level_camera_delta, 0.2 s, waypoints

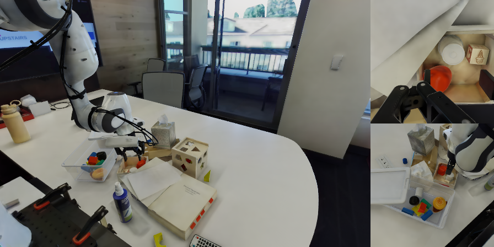R -264 563 740, 5 100 6, -100 4 2, 67. Camera 666, -1 45 89, 100 1 0

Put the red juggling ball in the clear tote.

R507504524496566504499
